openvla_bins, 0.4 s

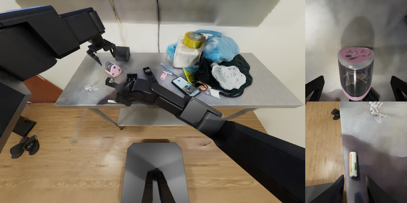R -184 -17 447, -78 21 59, 14 -86 49, 32. L -282 -260 529, -1 49 87, 61 -69 39, 97. Base. Camera 423, 0 -50 -87

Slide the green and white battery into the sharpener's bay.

118 133 141 126 128 124 80 128 140 150 125 128 127 238 128 128 128
